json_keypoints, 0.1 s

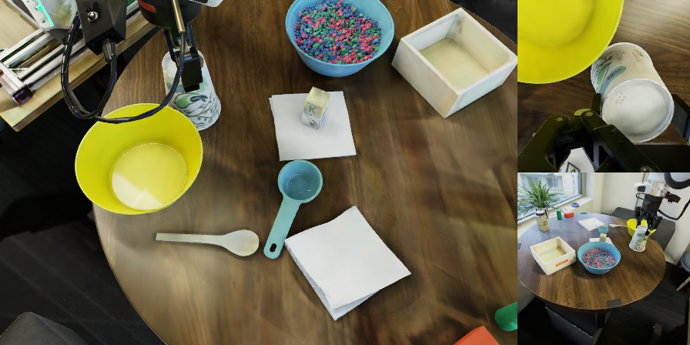R 514 -81 101, -1 0 -100, -87 49 1, 65. Camera 881 -328 615, -30 33 -89, 74 67 0
{"arm": {"points": [515.2, -80.9, 221.4, 551.1, -101.7, 101.1, 477.3, -60.3, 101.7]}}

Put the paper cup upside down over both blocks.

{"arm": {"points": [512.1, -80.0, 209.3, 549.1, -101.5, 89.3, 474.5, -59.5, 89.3]}}
